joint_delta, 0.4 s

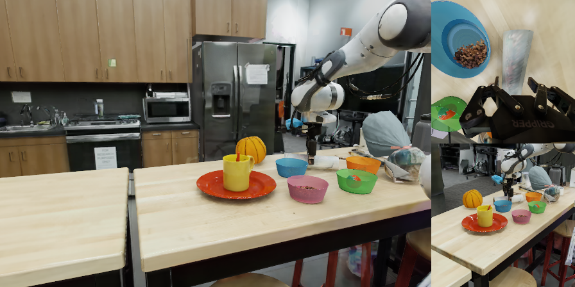R joints -31 17 5 -109 -3 127 117, 553 -279 28, 0 -1 -100, 63 -78 0, 78. Camera -53 635 337, 79 -57 -22, -59 -81 -1

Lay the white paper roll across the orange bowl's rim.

R499499500499503499499496
